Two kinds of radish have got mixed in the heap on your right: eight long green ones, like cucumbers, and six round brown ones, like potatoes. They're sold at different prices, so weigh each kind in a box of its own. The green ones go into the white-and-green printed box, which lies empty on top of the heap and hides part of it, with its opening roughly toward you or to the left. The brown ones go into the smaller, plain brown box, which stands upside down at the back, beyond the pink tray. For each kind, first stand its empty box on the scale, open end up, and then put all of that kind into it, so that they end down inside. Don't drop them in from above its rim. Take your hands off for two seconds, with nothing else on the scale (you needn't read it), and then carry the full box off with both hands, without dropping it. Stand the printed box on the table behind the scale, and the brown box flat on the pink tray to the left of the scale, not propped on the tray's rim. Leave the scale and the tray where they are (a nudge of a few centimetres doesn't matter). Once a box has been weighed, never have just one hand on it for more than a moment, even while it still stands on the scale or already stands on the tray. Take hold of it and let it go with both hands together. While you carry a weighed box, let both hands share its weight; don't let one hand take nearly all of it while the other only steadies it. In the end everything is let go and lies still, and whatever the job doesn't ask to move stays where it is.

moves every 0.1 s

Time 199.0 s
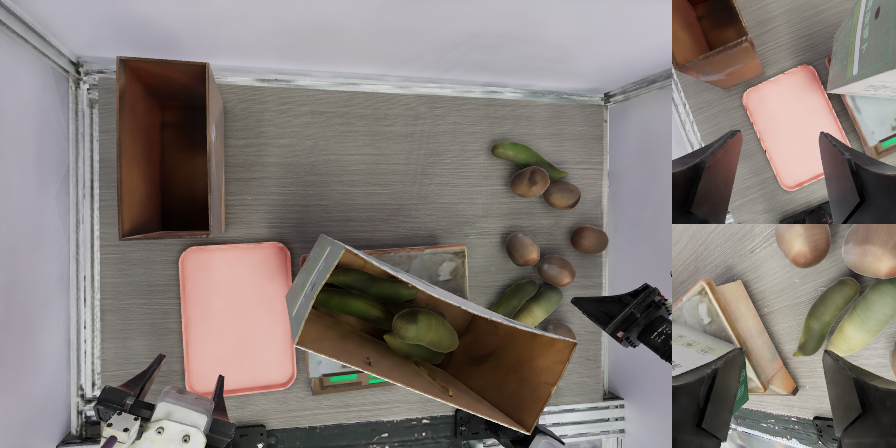C599 R647670211471581551575552459066 L481620208528564571593501463065

R528533483488516499500
R527533484488515499500
R526533485488514500500
R521528488490512500500
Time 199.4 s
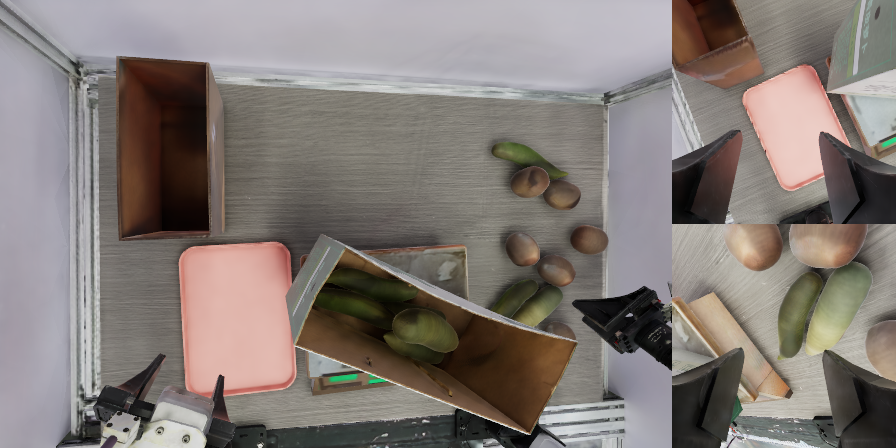C599 R654678207478586547568548444066 L481620208528564571593501463065

R517525488491510500500
R513521489492508500500
R511519489492507501500
R510518489493507501500
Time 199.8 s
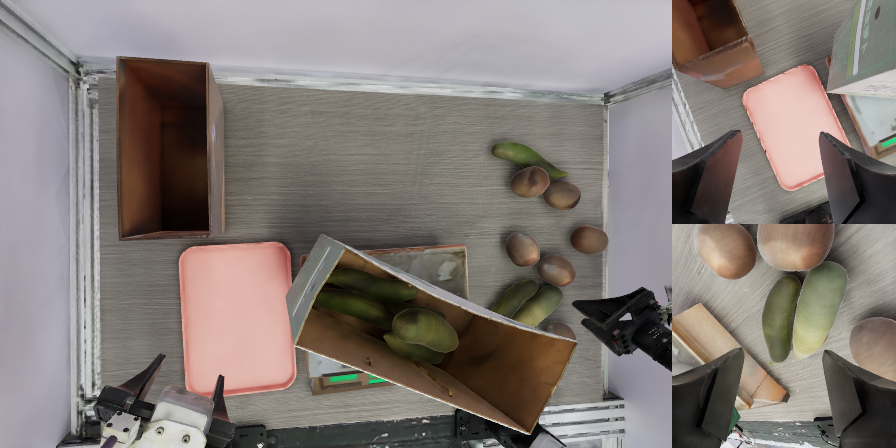C599 R657683205481588544564545438066 L481620208528564571593501463065

R508517490493506501500
R507516490493505501500
R507515491494505501500
R507515490494505501500
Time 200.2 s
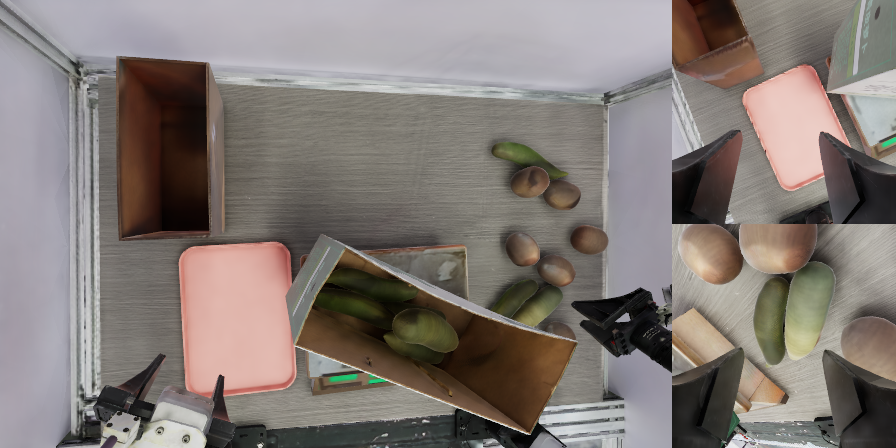C599 R659685203481589542561544434066 L481620208528564571593501463065

R506514490494505501500
R504511492495504501500
R503510493495503501500
R502509493496502501500
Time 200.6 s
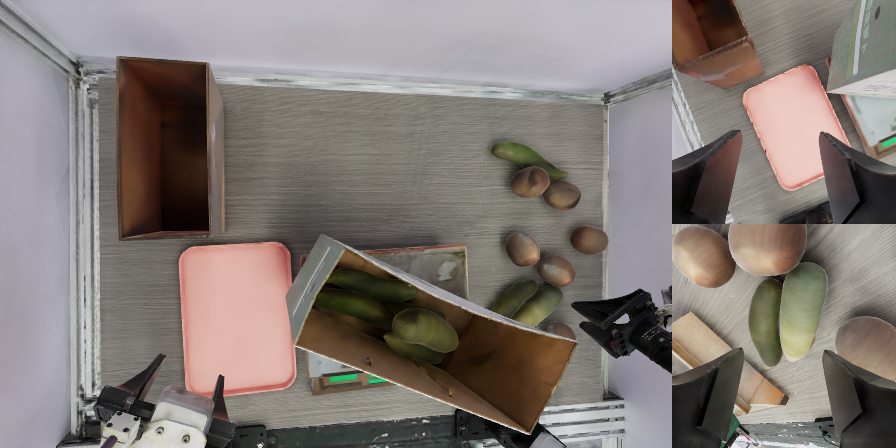C599 R660687203482589541560543432066 L481620208528564571593501463065

R502508493496502501500
R501508493496502501500
R501508494496502501500
R500507495496501501500
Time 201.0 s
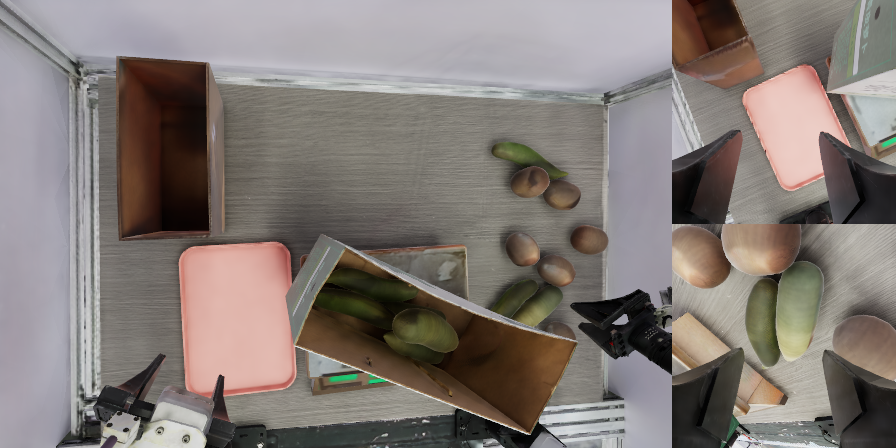C599 R660688202482590540559542431066 L481620208528564571593501463065

R501505496497501500500
R500502497
hold
hold
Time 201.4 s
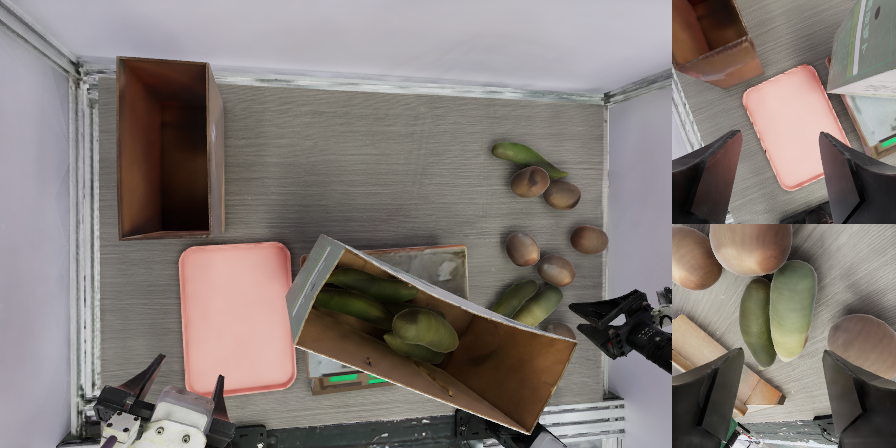C599 R660689201482591538558541430066 L481620208528564571593501463065

hold
R499498500
R499498500
R499498500
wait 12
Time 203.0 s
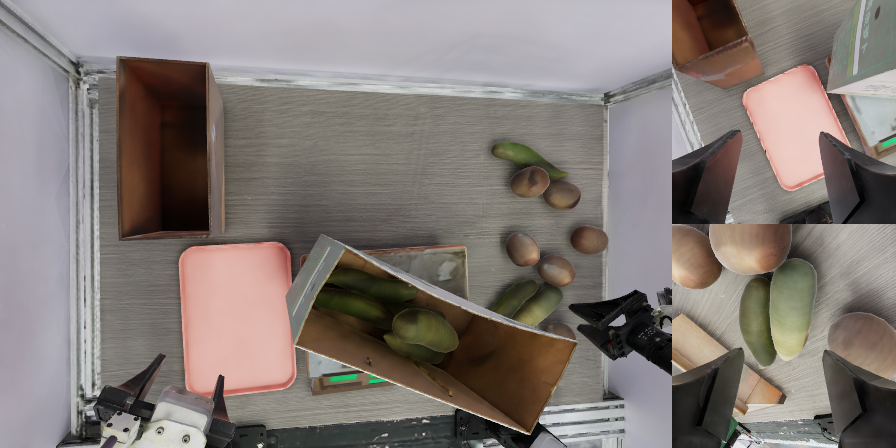C599 R660689201482591538558541430066 L481620208528564571593501463065

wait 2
R488499498496500497500
R477498496491501494500
R464499492486501491500
R455503488483501490500
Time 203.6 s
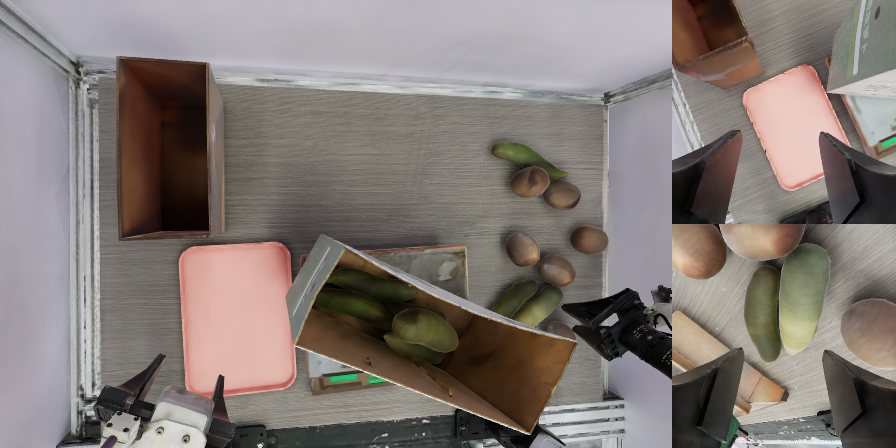C599 R653687201487594533562534429066 L481620208528564571593501463065

R458507484482503490500
R461511482482504489496
R464512482484504489500
R466512483485503489500
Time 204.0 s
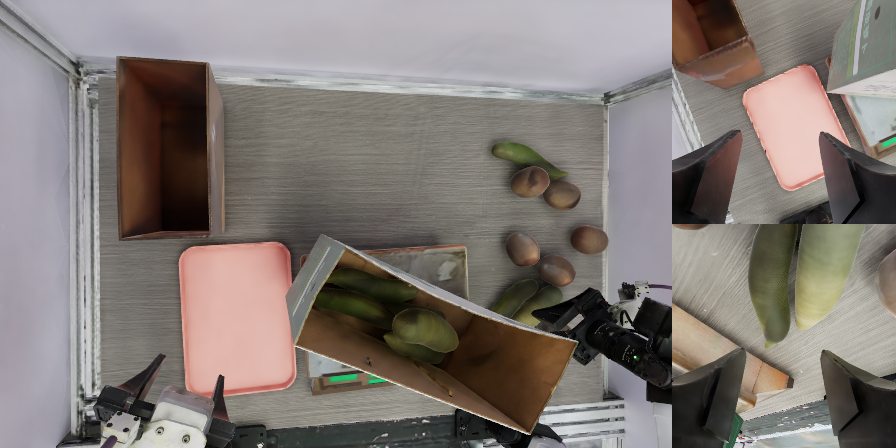C599 R638687198495598520567518428062 L481620208528564571593501463065

R477510485488503491500
R482509488491502492500
R486509489492500493500
R484509489493498494500
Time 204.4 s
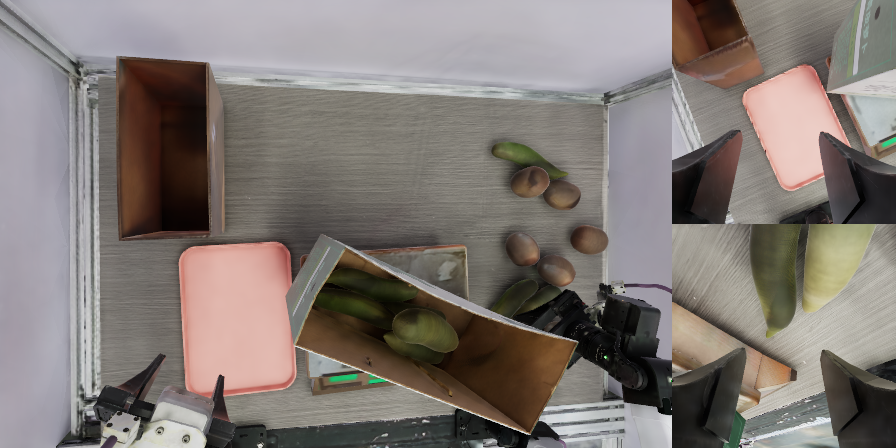C599 R630688196500599513569509428062 L481620208528564571593501463065

R486509490494497495500
R490509491494498495500
R493508492494499495500
R494507493495499496500
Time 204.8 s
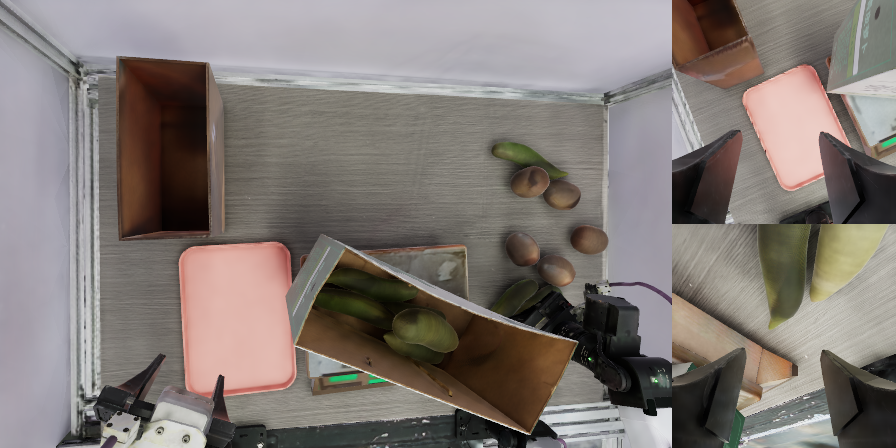C599 R626689195502599511571506430062 L481620208528564571593501463065

R494508493495498496500
R494508493495498496500
R494508493494498496500
R497508493495499496500
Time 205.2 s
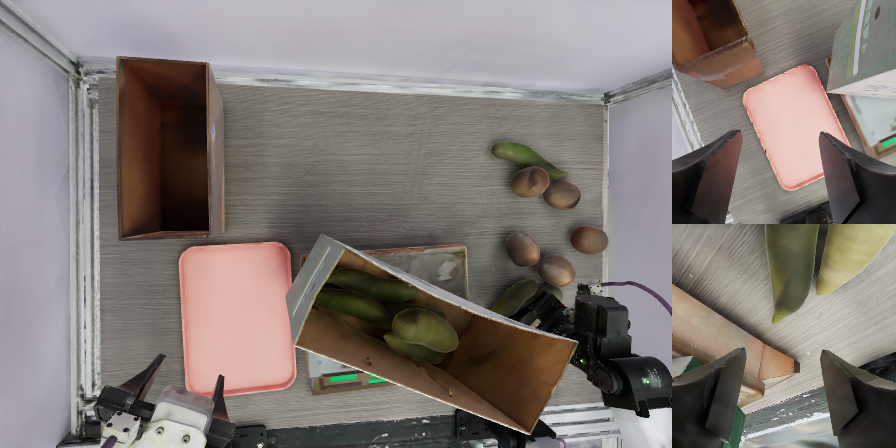C599 R623689194502599510573505432062 L481620208528564571593501463065

R501508494495500496500
R503508495495500496500
R503508495495500496500
R503508496495499497500
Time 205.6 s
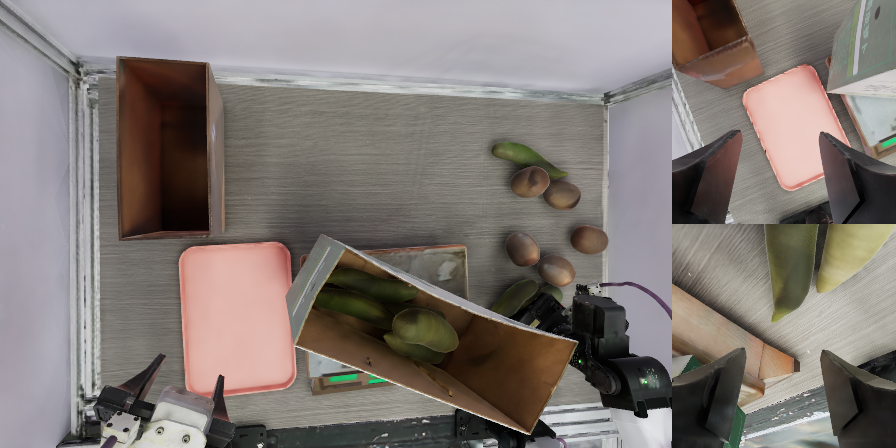C599 R623689194503600510573504431062 L481620208528564571593501463065

R503508496496499497500
R503507496496499497500
R502505497497500498500
R501503498
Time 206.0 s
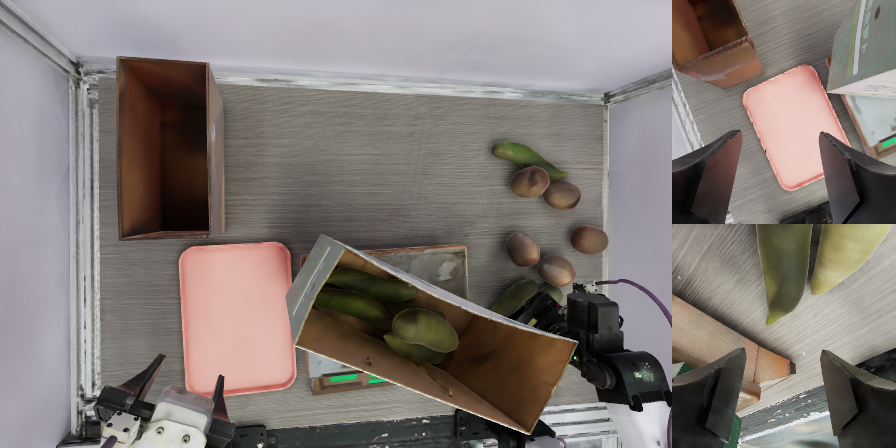C599 R623691193505600507573501432062 L481620208528564571593501463065

R500502499
hold
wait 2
R497507505501502500500
R494514511501504500500
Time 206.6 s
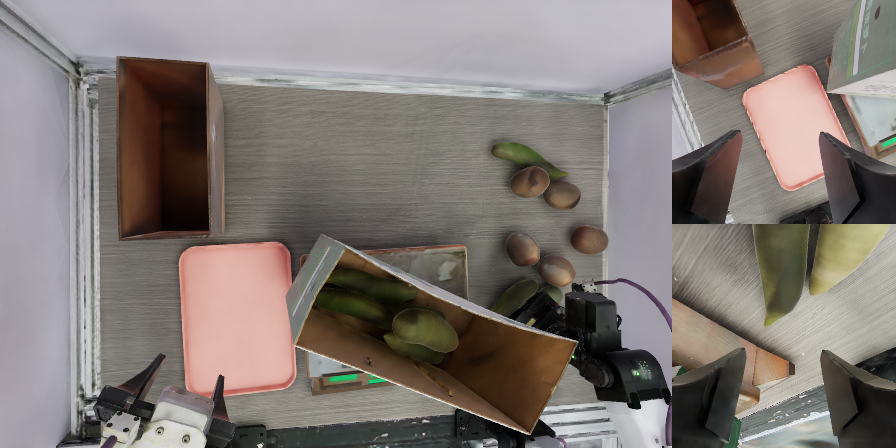C599 R623692193506600505572499431062 L481620208528564571593501463065

R495524511500503500500
R497531512501503500500
R501532511503502500500
R502530512504501500500
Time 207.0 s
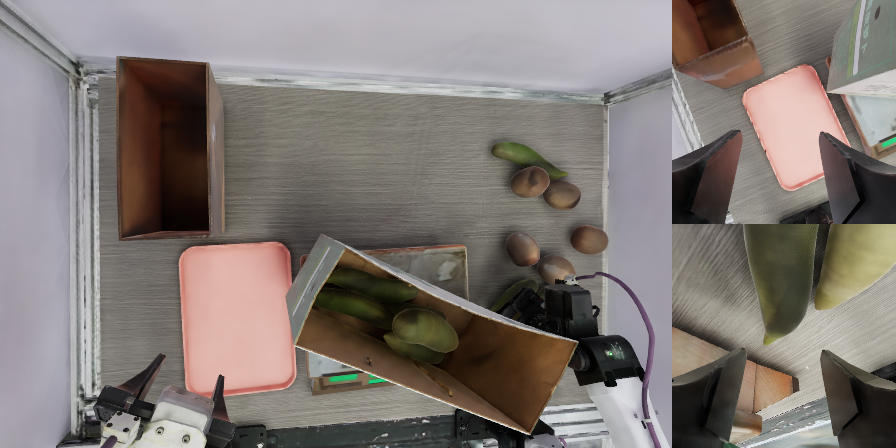C599 R622701193506600501571496430062 L481620208528564571593501463065

R503525515506501500500
R504522517506501500500
R507517518505501500500
R509513519505500500500
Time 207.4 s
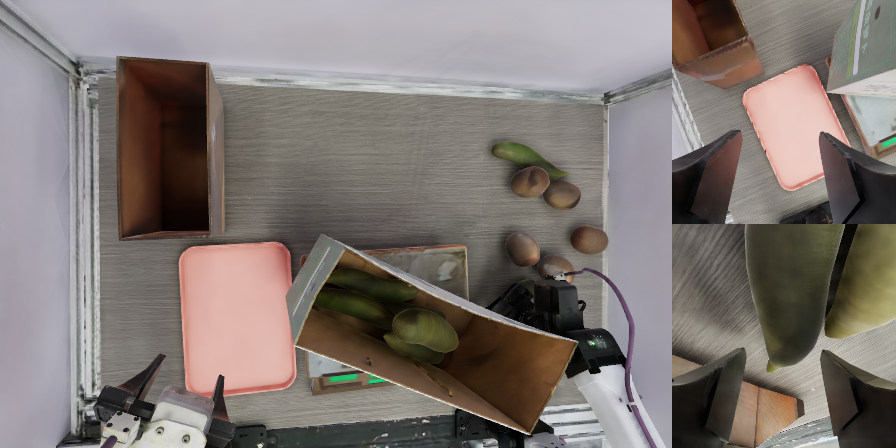C599 R622708195506600502571497430062 L481620208528564571593501463065

R513509520504500500500
R516506520504500500500
R517503520503499500500
R516500522504498500500
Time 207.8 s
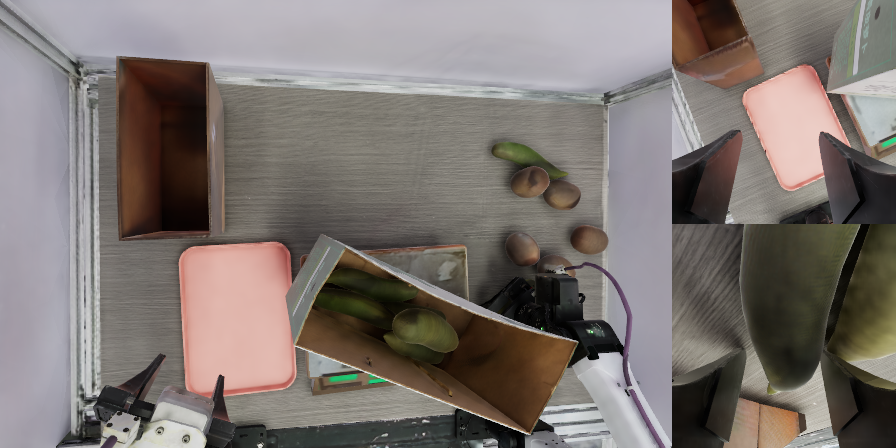C599 R625712197506600501570496428062 L481620208528564571593501463065

R516496525505498500500
R517495526506498500500
R516494524506498499500
R514493522505498499500
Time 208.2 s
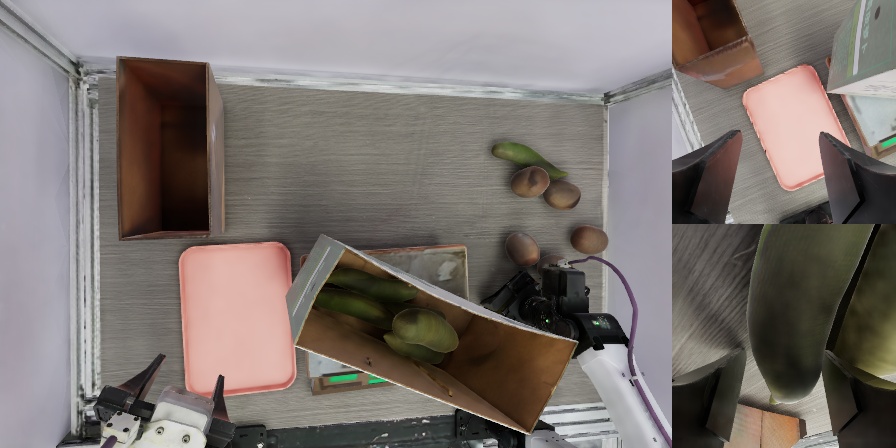C599 R627712199505600501570497428062 L481620208528564571593501463065

R513493517505498499491
R513493514505498499491
R511493512505498499460
R508493512505498499460
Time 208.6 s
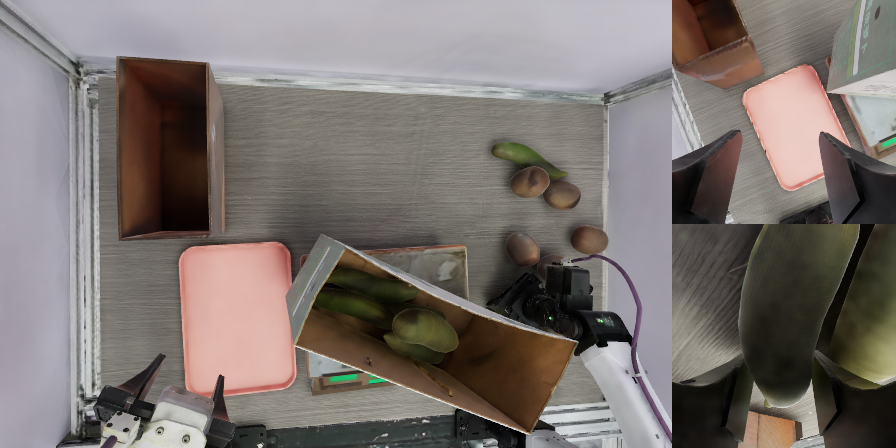C599 R629712200506600501570497429044 L481620208528564571593501463065

R506493513505498500460
R506493513505498500460
R506493513505498500460
R506493513505499500460
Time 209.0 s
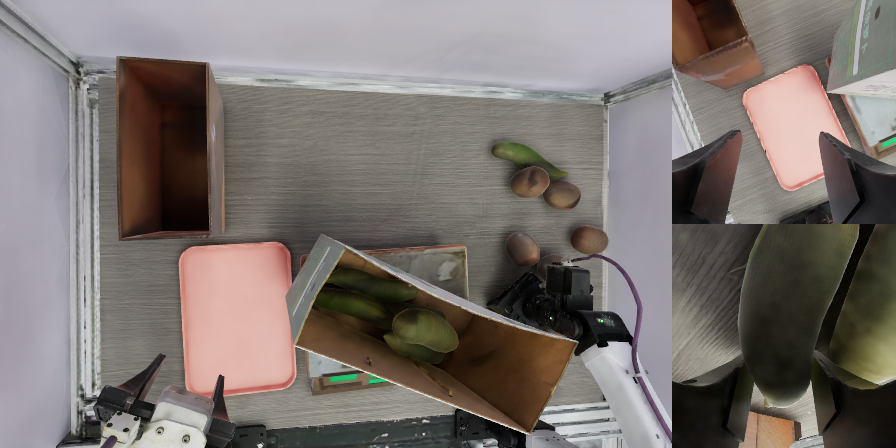C599 R630712200506600501570497429043 L481620208528564571593501463065

R506486513505499500490
R506479513505500500490
R506464511504500500490
R506452506
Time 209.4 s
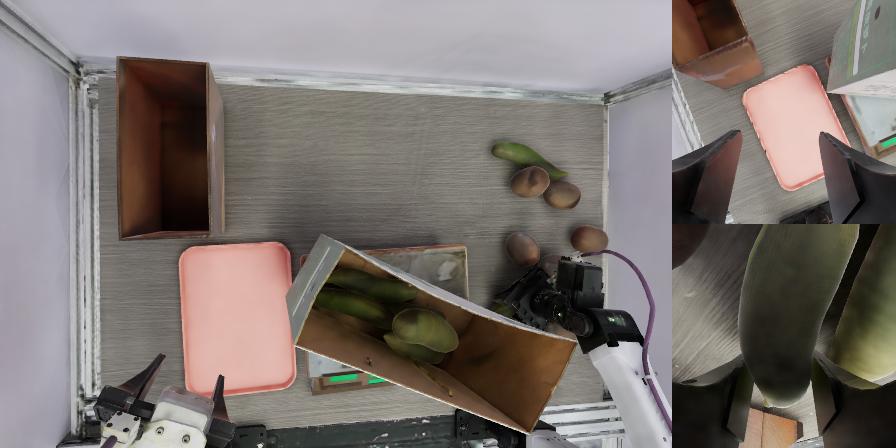C599 R632708204506600505571499429043 L481620208528564571593501463065

R506443501
R507438499
R505448495
R503458491
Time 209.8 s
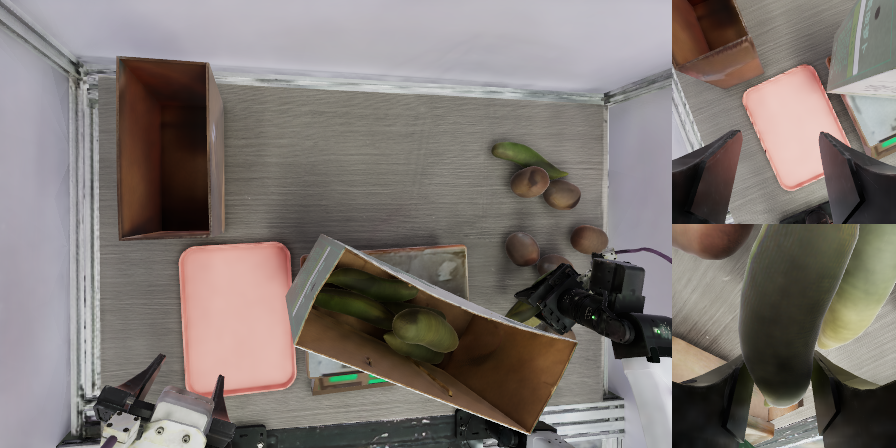C599 R634693208506599509570502429043 L481620208528564571593501463065

R500475487496499501490
R498485488497499501490
R498490491
R498491495
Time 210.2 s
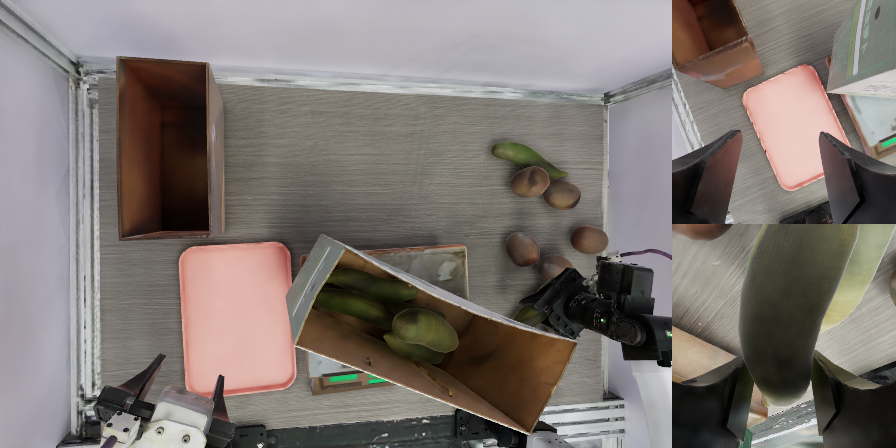C599 R635690206506600505571499430043 L481620208528564571593501463065

R499491497
R499491498
R499491499
R499493500
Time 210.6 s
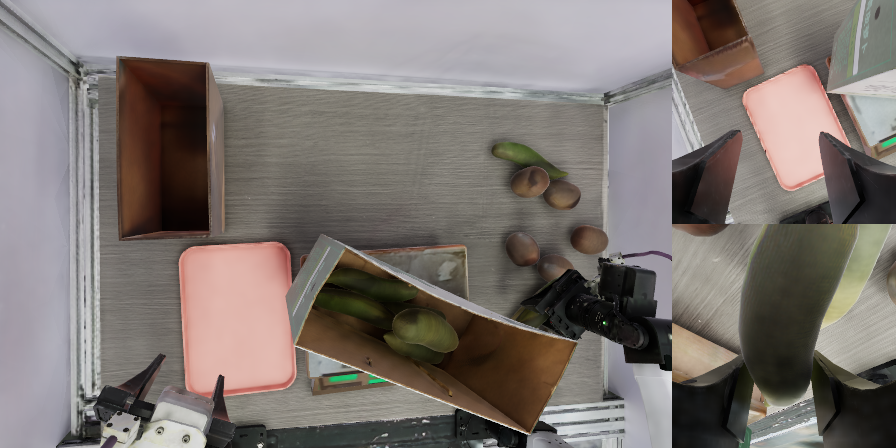C599 R635688205506600505571499430043 L481620208528564571593501463065

R499495500
hold
hold
hold
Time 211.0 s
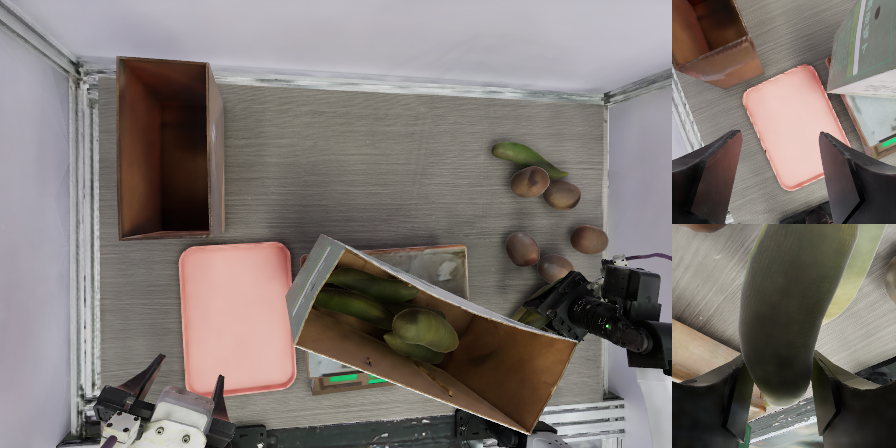C599 R634687205506600506571500430043 L481620208528564571593501463065

R499501501
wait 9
R499492506503496500490
R497482511507492501490
R495467519512486501490
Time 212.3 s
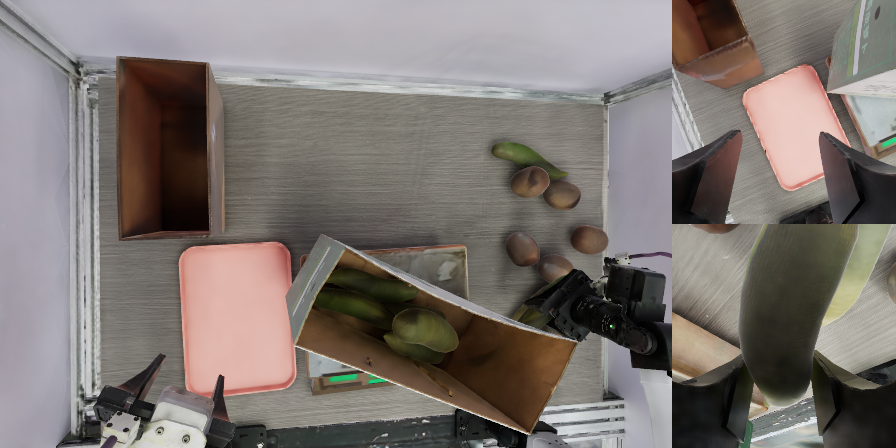C599 R634685207505599510573503432043 L481620208528564571593501463065

R493457523516481501490
R491449524519478501490
R490445524521477501490
R488444523521477500490
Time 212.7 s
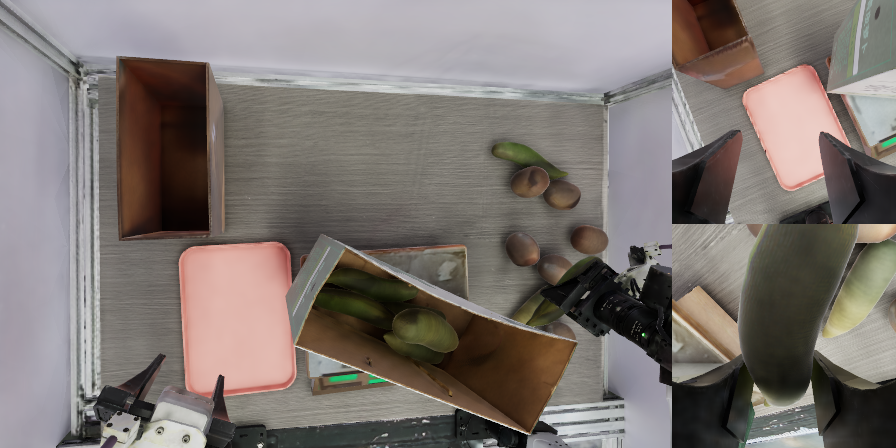C599 R634671216501596528583515446043 L481620208528564571593501463065

R486445524521477500490
R484446524522476500490
R482445524522476501490
R479444524523476501490
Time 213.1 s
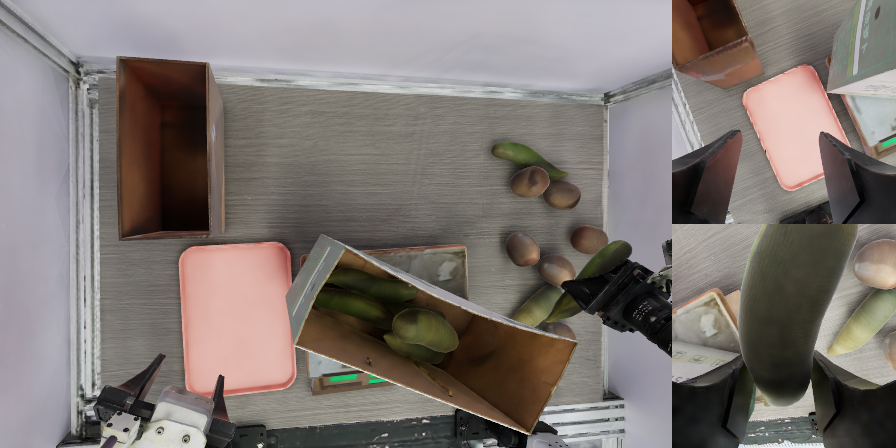C599 R632655223494589546591524465043 L481620208528564571593501463065

R477442525524476501490
R474443525524476501490
R471444525523476501490
R467445524523476502490
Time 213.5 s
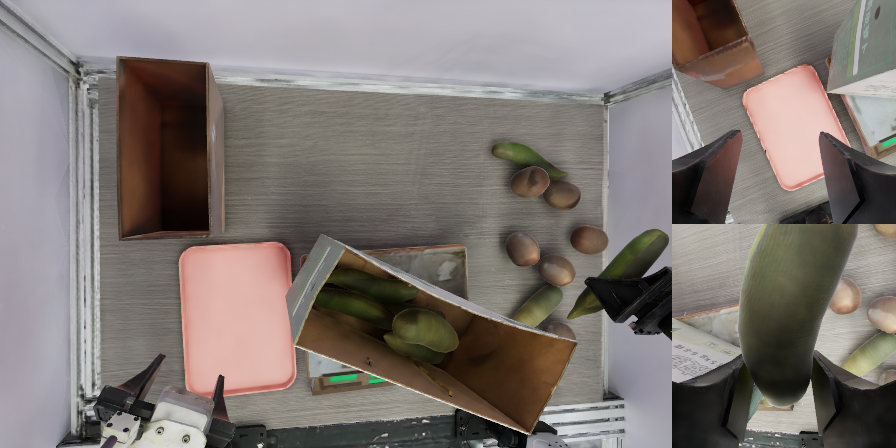C599 R627637229484576563595530488043 L481620208528564571593501463065

R464447524522476502490
R461449522522476502490
R459447521523476502490
R456445518524475503490
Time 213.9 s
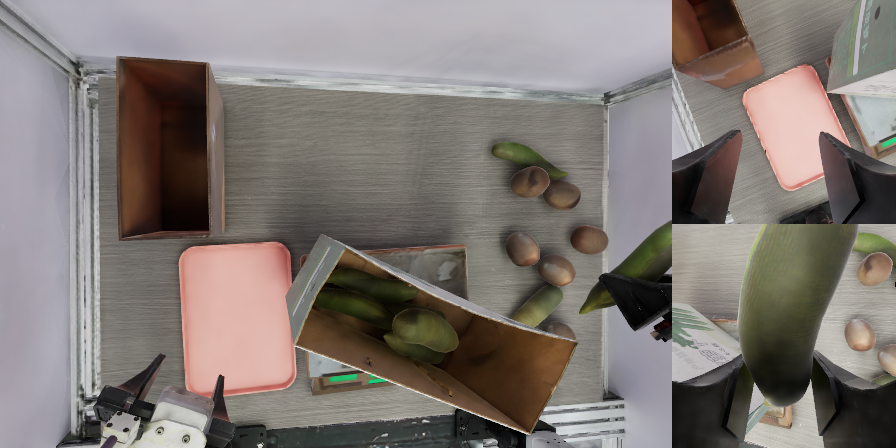C599 R619622233470563572594532512043 L481620208528564571593501463065

R455444516524475503490
R452444513525475503490
R450444510525475503490
R447447505525475503490
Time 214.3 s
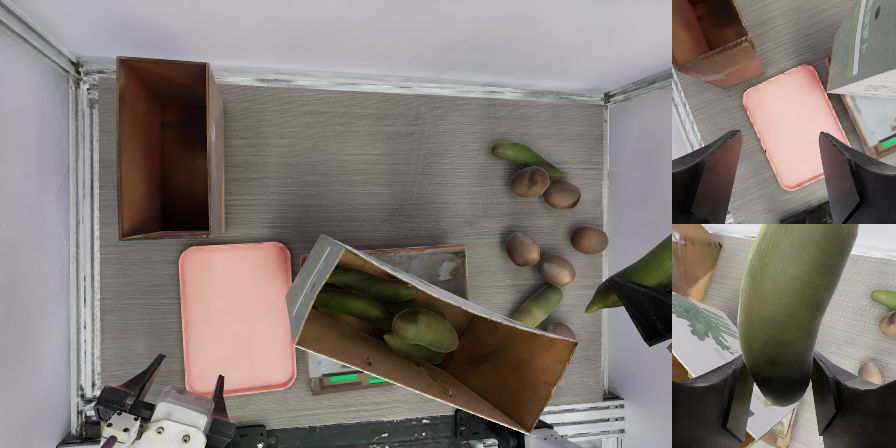C599 R607607235454547575588530536043 L481620208528564571593501463065

R446445502526475504490
R442448495526475504490
R439448490527475504490
R441454487525477503490
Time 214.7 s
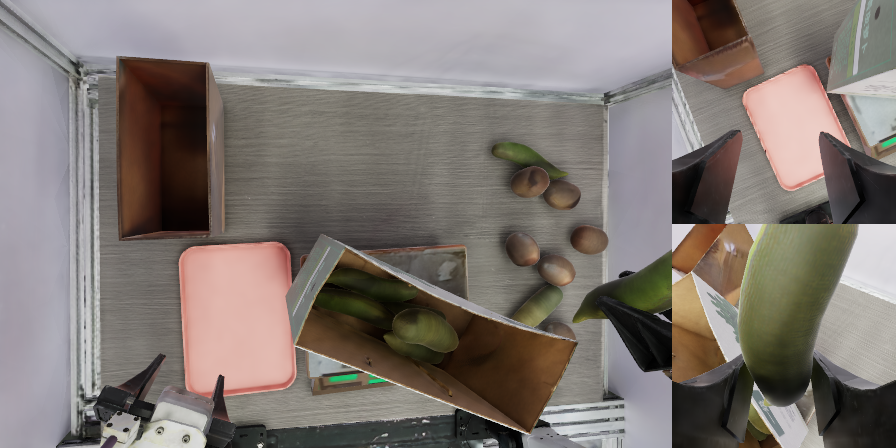C599 R592597232437534570578526558043 L481620208528564571593501463065

R446456483524479503490
R452458481523481503490
R455459478522482503490
R454461475522482503490
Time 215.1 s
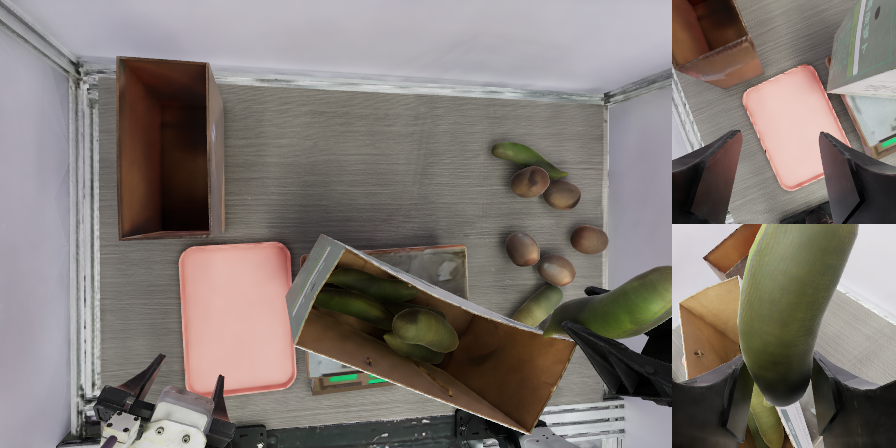C599 R578593228425527561566520572043 L481620208528564571593501463065

R455461473522483503490
R454465472521483502490
R454470473520484502490
R455474475519485501490
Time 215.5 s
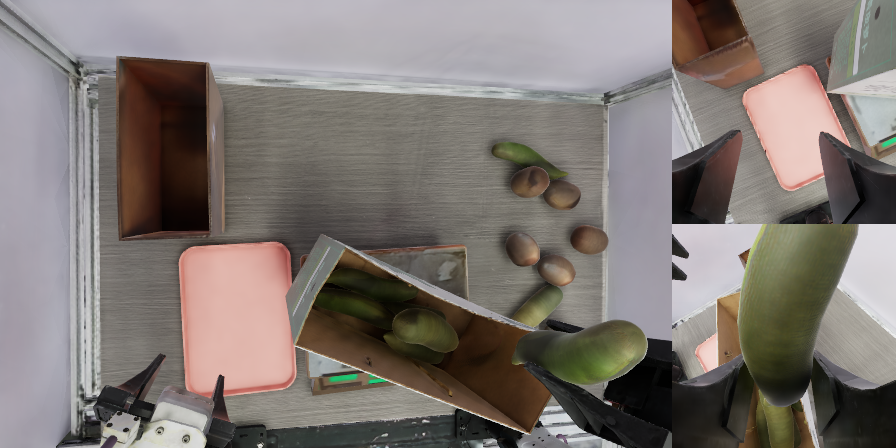C599 R564589219416523549553513584043 L481620208528564571593501463065

R457486483516487499490
R458497489513489497490
R460504496511491496490
R463517506508494495490
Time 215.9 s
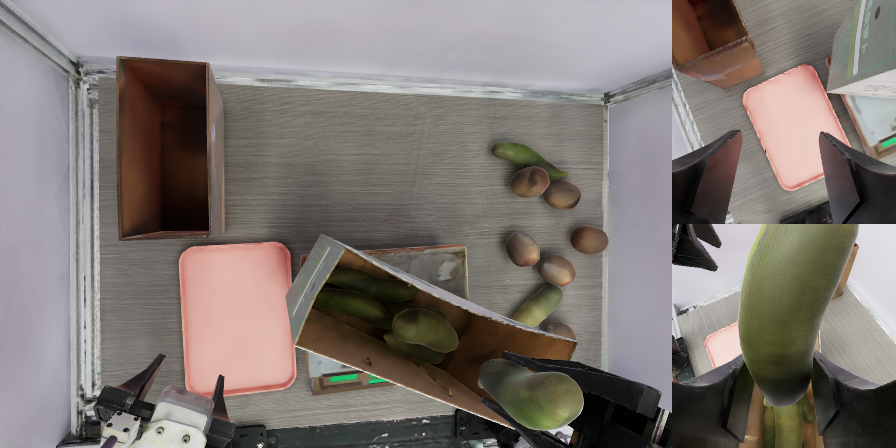C599 R553591213411525539542506590043 L481620208528564571593501463065

R466527512505497494490
R470533516504499493490
R473533515504500493490
R474529513506499495490
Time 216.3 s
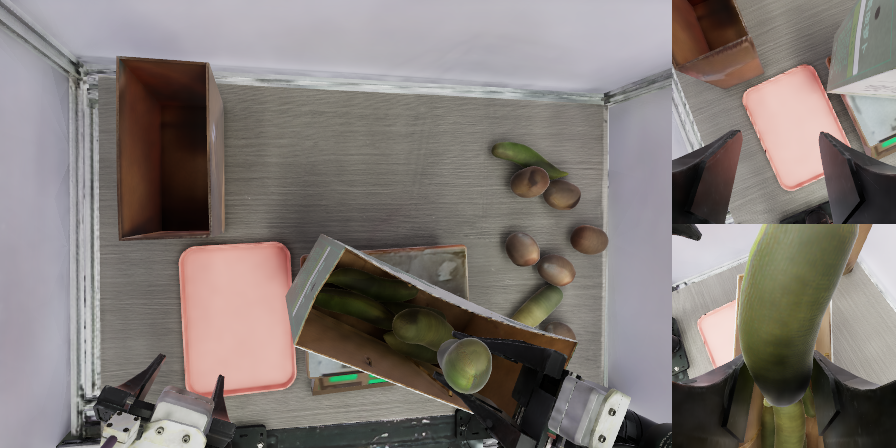C599 R547605215415537537542506591043 L481620208528564571593501463065

R473529513506499496490
R475531513505498496490
R477527511506498496490
R478525510506498497490
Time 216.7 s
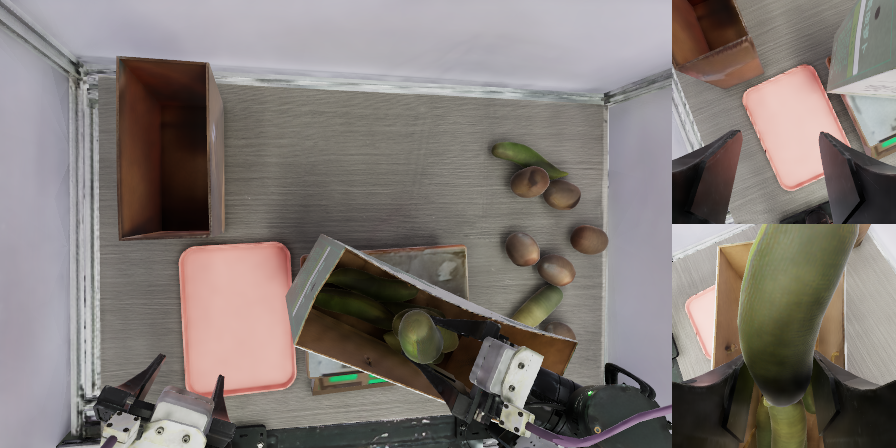C599 R543619217419547535542506590043 L481620208528564571593501463065

R478531510505498496490
R478537509504498495490
R478539510504498495490
R479540509504498495490
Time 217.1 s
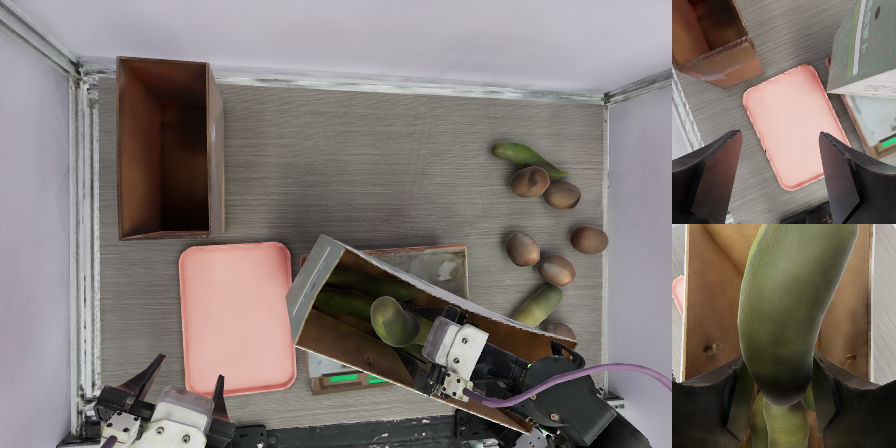C599 R540632217424556533542505590043 L481620208528564571593501463065

R480539509504498495490
R481537509503497495490
R482528509504497497490
R485526507503497498490
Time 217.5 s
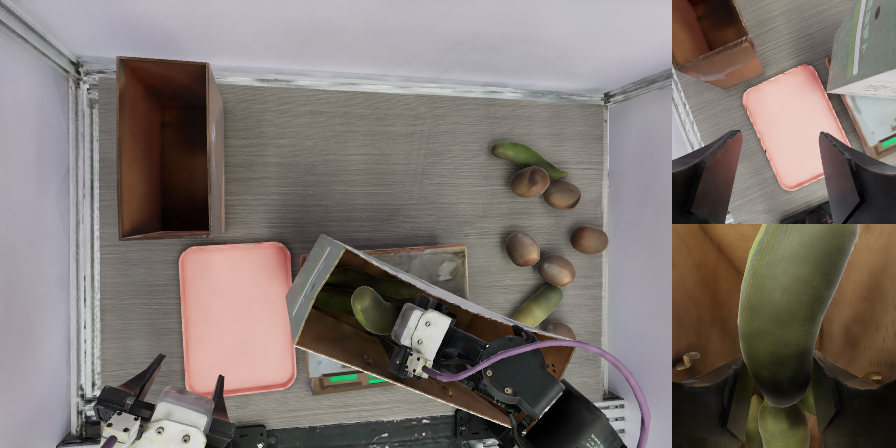C599 R539641218427561531542504591043 L481620208528564571593501463065

R487527505502498497490
R488525503502498498490
R488523502502498498490
R488521502502497498490
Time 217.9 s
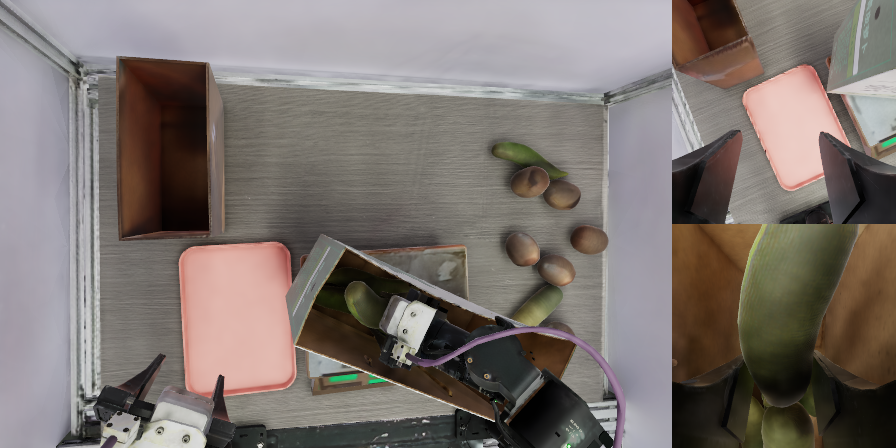C599 R539647218430565530543504590043 L481620208528564571593501463065

R487517502502497499490
R487514502503497500490
R487514501502497500490
R488515500502497500490
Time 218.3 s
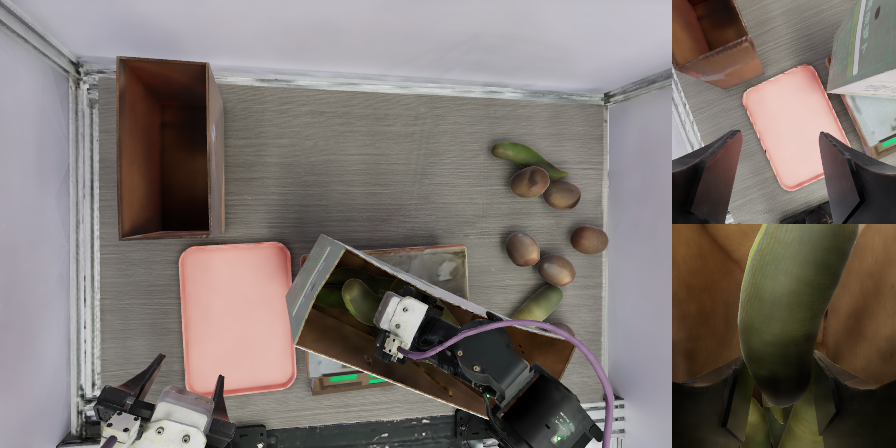C599 R539650218431567529543504590043 L481620208528564571593501463065

R487513501502497500490
R487511501502497501514
R487508501503497501509
R487507501503497502509
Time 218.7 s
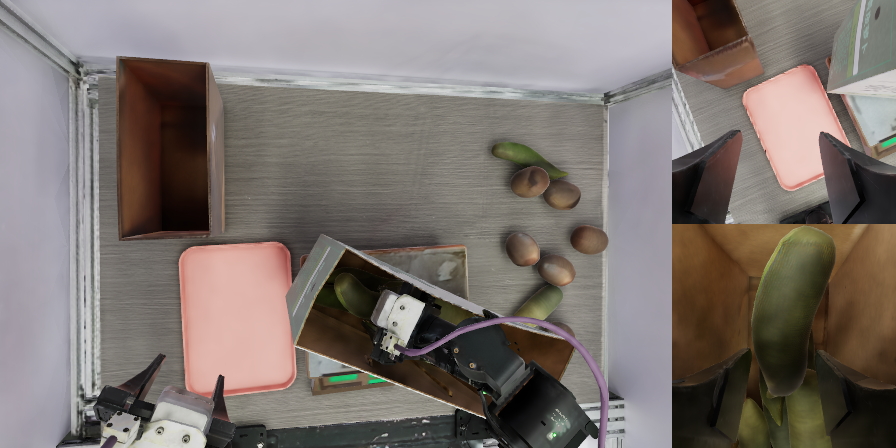C599 R538651219432567529543504590053 L481620208528564571593501463065

R488508500503497501500
R489509499502497500500
R491509498501497500500
R495508500
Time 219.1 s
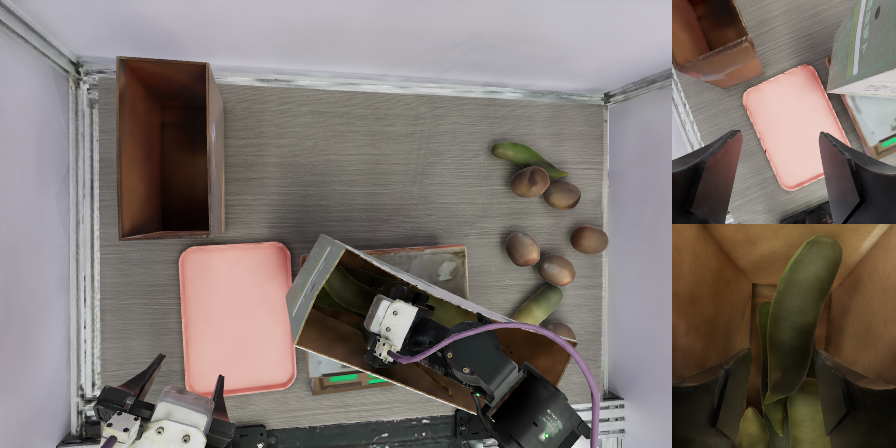C599 R536651218430565529540502592053 L481620208528564571593501463065

R498507501
R500506501
R500503501
R500502500
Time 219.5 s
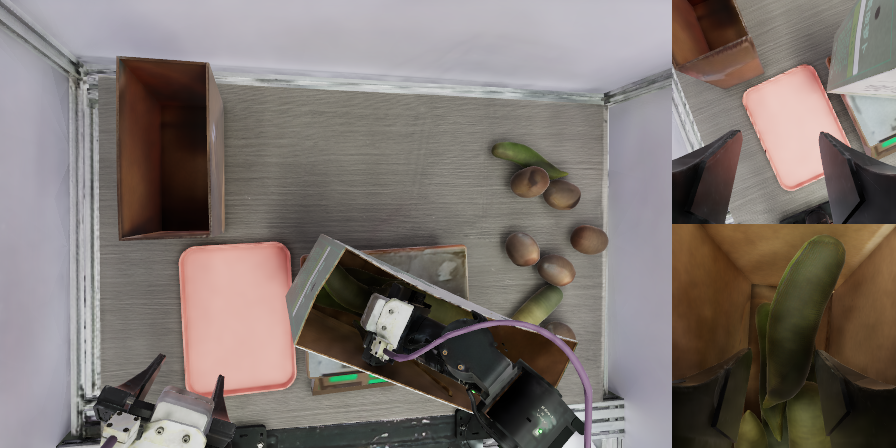C599 R535653218430565529540502592052 L481620208528564571593501463065

hold
hold
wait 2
R507487496
R513475492499500501500
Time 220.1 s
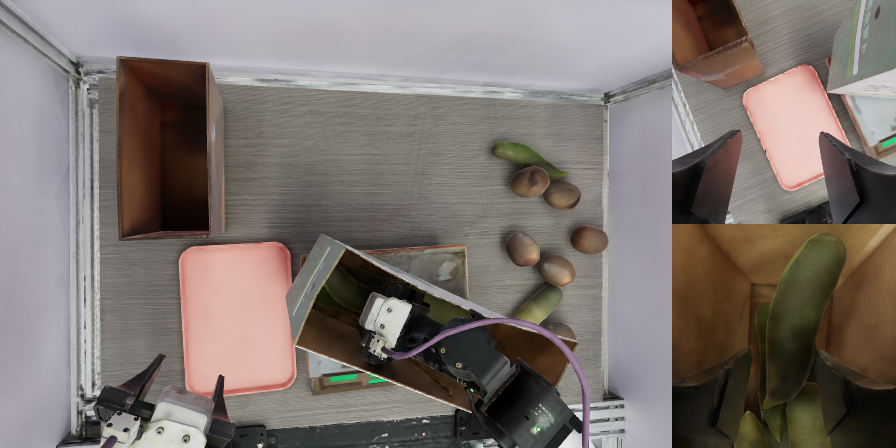C599 R536654218431566528540503592052 L481620208528564571593501463065

R523455485498499502487
R530435480499499505487
R539421478501499507491
R535439481501499505500
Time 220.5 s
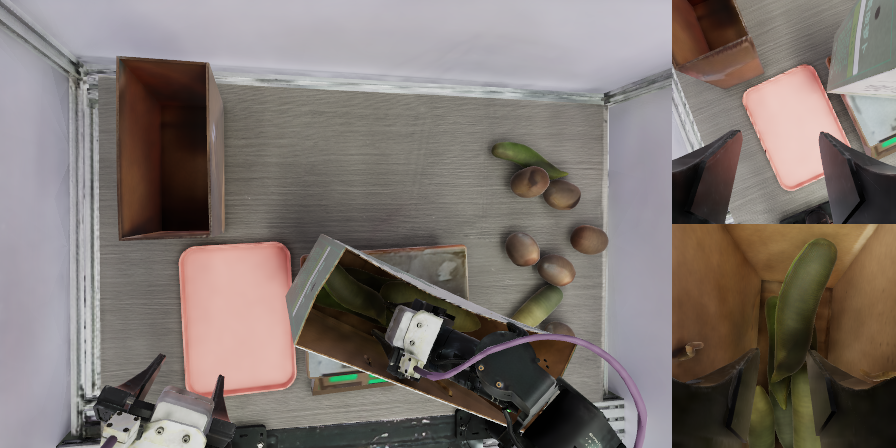C599 R541640216428564527539505592040 L481620208528564571593501463065

R538438476502499505500
R541440473501499505500
R547435471501499506500
R557431474503502508500
